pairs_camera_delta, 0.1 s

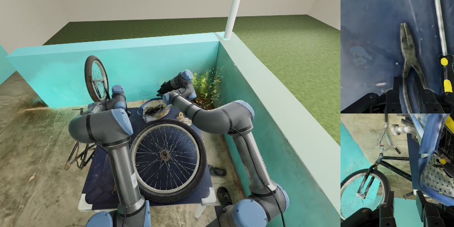R -93 -159 1212, -68 31 67, -10 86 -50, 31. L -372 40 1251, -7 66 75, -98 -18 7, 21. Camera 969, -2 -67 -74

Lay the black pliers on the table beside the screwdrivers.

R: position x=-1 y=+1 z=+1 rotation rx=+0.0 ry=-0.1 rz=+0.0 grip=+1 | L: position x=+1 y=+0 z=+0 rotation rx=-0.1 ry=+0.0 rz=+0.0 grip=+1
